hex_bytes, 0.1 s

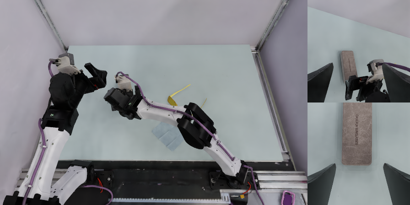R -151 866 518, -15 59 79, 98 1 18, 87. L -245 639 497, 14 21 97, 92 -39 -5, 87. Camera 944, -2 86 50, 100 2 0

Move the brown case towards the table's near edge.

7F87E7808800800800000800800800800800800000
